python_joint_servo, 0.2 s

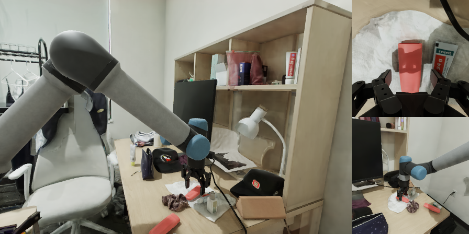R joints -189 -49 87 -128 -90 -26, 697 21 34, -1 0 -100, 28 -96 -1, 66. Camera 238 -494 445, 56 82 -15, 83 -56 3
arm.servo_j([-3.306, -0.862, 1.526, -2.226, -1.571, -0.446])
arm.gripper.move(0.066)

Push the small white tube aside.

arm.servo_j([-3.296, -0.869, 1.534, -2.230, -1.570, -0.434])
